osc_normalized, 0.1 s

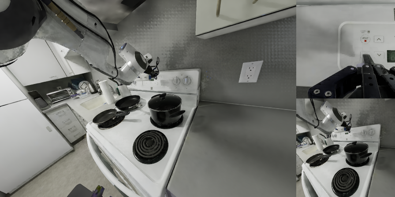R 826 -50 252, 71 -21 -67, 28 96 0, 0. Camera 160 -277 401, 81 42 -41, 36 -91 -21

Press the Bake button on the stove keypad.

[0.002, 0.001, -0.009, 0.000, 0.000, 0.000, 1.00]
